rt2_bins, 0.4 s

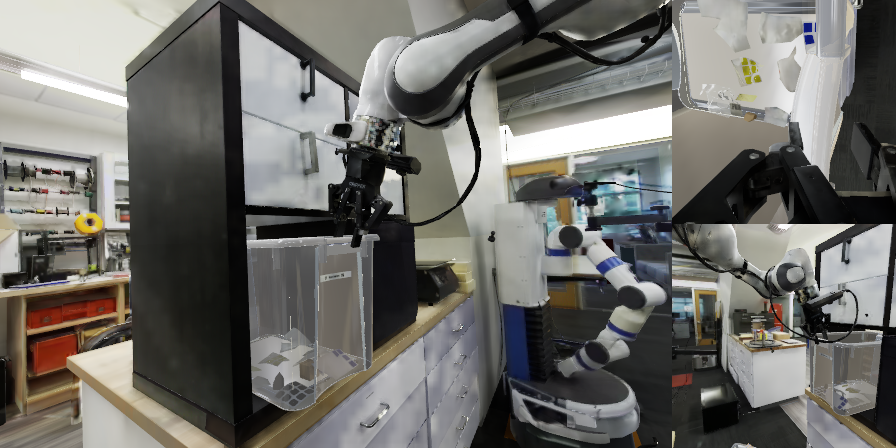R 688 40 331, 37 -3 -93, -92 10 -37, 41. Camera 376 521 337, 57 -82 4, -82 -57 -5

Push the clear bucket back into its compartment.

0 102 129 154 128 128 128 139
